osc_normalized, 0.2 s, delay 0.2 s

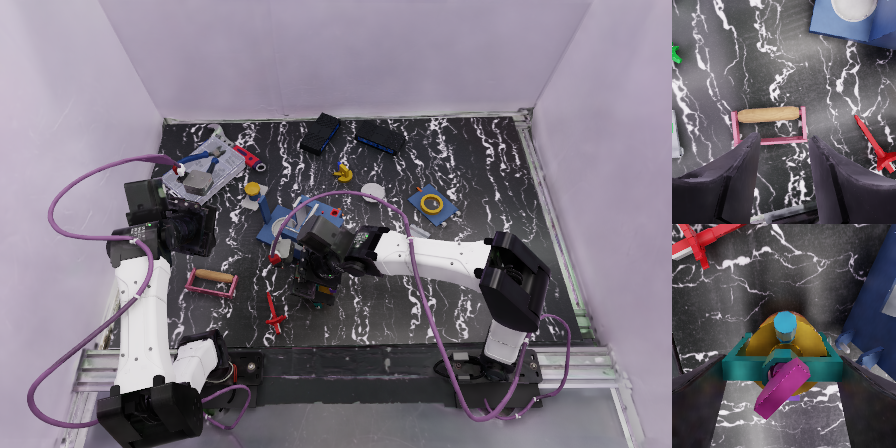R 172 85 98, 10 55 -83, 99 -11 5, 79. L 229 315 204, 62 -17 -77, -27 -96 0, 35. Camera -178 29 962, 50 1 -87, -1 -100 -1

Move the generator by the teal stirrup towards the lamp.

[0.004, 0.002, -0.009, 0.003, -0.003, 0.001, 0.12, 0.000, 0.000, 0.000, 0.000, 0.000, 0.000, 0.19]
